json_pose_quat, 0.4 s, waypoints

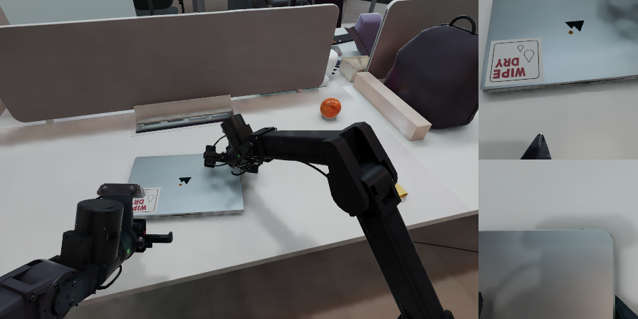R 563 -73 26, 61 20 -77, -9 -94 -31, 88. L 327 155 126, 77 -19 -61, -25 -97 -1, 0. Camera -31 31 605, 71 -17 -68, -24 -97 0
{"right": {"position": [0.563, -0.073, 0.026], "rotation": [0.136, -0.935, 0.095, -0.313], "gripper": 0.088}, "left": {"position": [0.327, 0.155, 0.126], "rotation": [0.051, 0.890, -0.113, 0.440], "gripper": 0.000}}

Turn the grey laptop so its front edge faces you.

{"right": {"position": [0.560, -0.037, 0.033], "rotation": [0.184, -0.931, 0.062, -0.309], "gripper": 0.087}, "left": {"rotation": [0.052, 0.890, -0.105, 0.441]}}
